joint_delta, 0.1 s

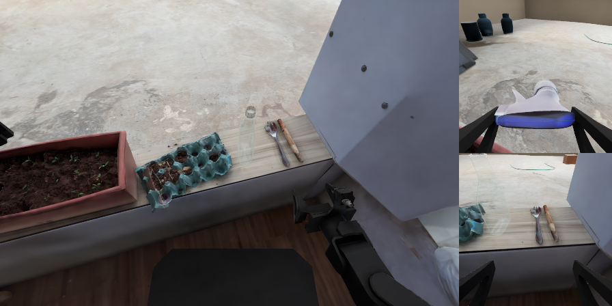R joints 20 35 38 -113 -23 -34 2, 398 -192 129, 93 17 -34, 18 -98 0, 89. L joints 40 -76 -80 89 119 39 41, 521 623 239, 76 61 -22, 62 -78 1, 79. Torso joints 140. Base. Camera 218 25 624, 51 -1 -86, 0 -100 1

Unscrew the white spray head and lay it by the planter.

R500501500500500500500501 L500500500500500500500460 B499507510
